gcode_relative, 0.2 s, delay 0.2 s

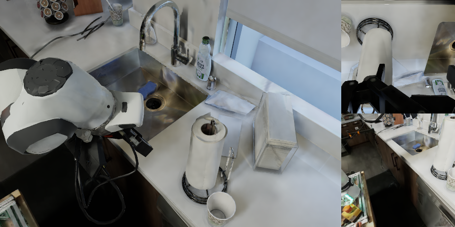R 463 -131 355, 43 6 -90, -3 100 5, 88. Camera 259 -501 932, 42 50 -76, 76 -65 0

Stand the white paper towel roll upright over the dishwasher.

G91 G1 X14.0 Y-10.9 Z5.8 A-0.5 B-2.8 C-2.3 S88.2
